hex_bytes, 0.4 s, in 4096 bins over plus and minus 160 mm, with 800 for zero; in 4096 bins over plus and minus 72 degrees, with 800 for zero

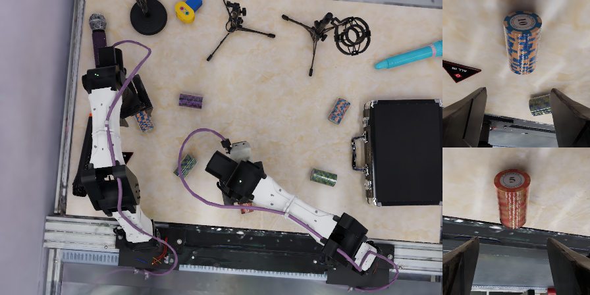R 69 1192 -79, 3 99 -10, 98 -1 20, 68. L -236 1189 146, 4 99 -9, 91 0 41, 67. Camera 1281, 0 100 5, 100 0 0

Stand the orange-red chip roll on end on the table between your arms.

7FB818AA58098027FF42A7EB7FD7F17FD7F8800433
